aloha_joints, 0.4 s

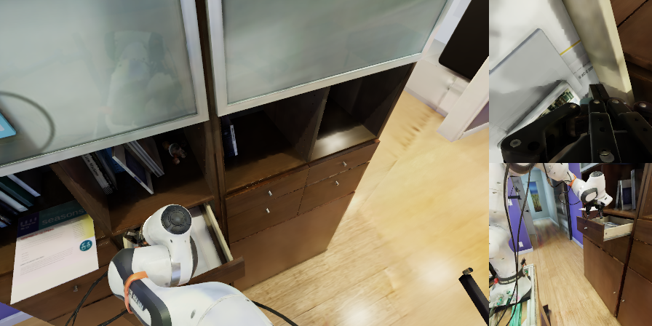R joints -3 17 18 -108 24 152 27, 710 207 314, 41 39 -83, 40 74 54, 2. Camera 229 63 1123, 61 -27 -74, -40 -92 0
[-0.053, 0.293, 0.315, -1.881, 0.415, 2.658, 0.465, 0.02]

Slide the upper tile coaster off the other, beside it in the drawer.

[0.019, 0.380, 0.289, -1.872, 0.283, 2.854, 0.429, 0.00]
